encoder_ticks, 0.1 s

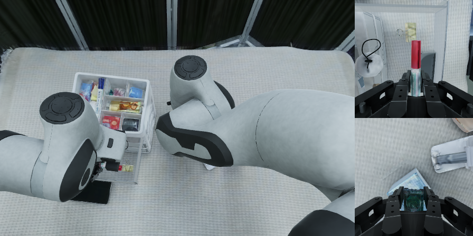R joints 1 18 24 -133 -14 148 64, 467 -20 93, 0 0 -100, -96 -29 0, 33. L joints 0 -28 -11 -167 -3 133 41, 297 211 170, -10 7 -99, -99 5 11, 15. Camera 173 -5 884, 36 1 -93, 6 -100 1
2058,2248,2325,533,1894,3736,2775,33,2051,1731,1922,150,2019,3559,2511,15

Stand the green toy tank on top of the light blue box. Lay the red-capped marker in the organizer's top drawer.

2058,2251,2324,535,1894,3737,2775,0,2053,1734,1923,155,2022,3556,2511,0
